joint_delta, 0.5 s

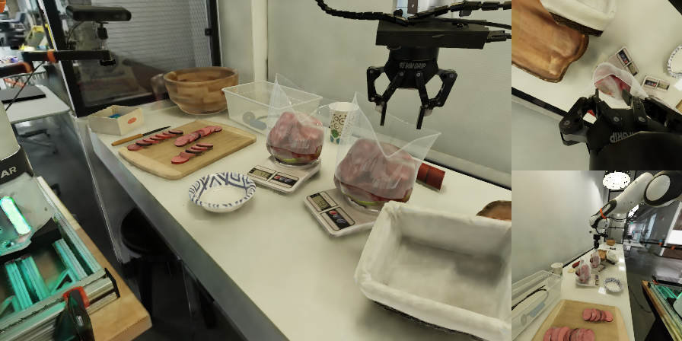R joints -21 38 -19 -82 14 119 -69, 583 -421 203, 0 0 -100, -43 90 0, 59. Camera 1 -667 416, 59 66 -47, 73 -68 -3

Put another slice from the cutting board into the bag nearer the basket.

R523435487488479449519499
